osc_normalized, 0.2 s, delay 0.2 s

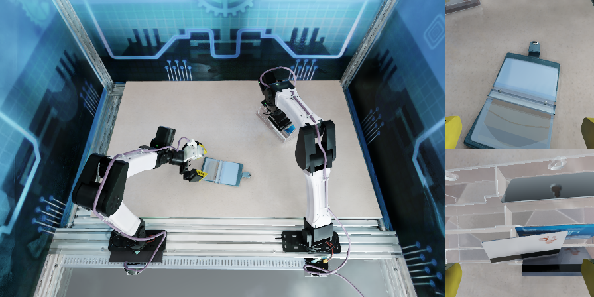R 491 -224 103, 33 -30 -90, -83 -55 -12, 93. L 273 78 87, 6 -86 -51, -100 -8 1, 93. Camera -159 -6 953, 50 1 -87, 1 -100 -1

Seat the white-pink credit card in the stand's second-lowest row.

[-0.001, -0.003, -0.005, 0.005, -0.001, 0.002, -1.00, 0.000, 0.000, 0.000, 0.000, 0.000, 0.000, -0.99]
